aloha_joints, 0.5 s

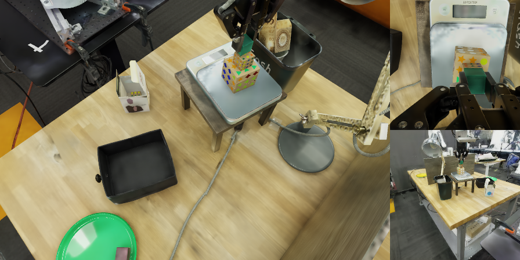R joints 5 26 -4 -91 1 117 16, 683 16 284, 0 -1 -100, 29 96 -1, 25. Camera 852 -312 618, -30 34 -89, 75 66 0
[0.086, 0.455, -0.072, -1.588, 0.025, 2.047, 0.282, 0.29]

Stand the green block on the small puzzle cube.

[0.086, 0.470, -0.071, -1.580, 0.028, 2.066, 0.281, 0.00]
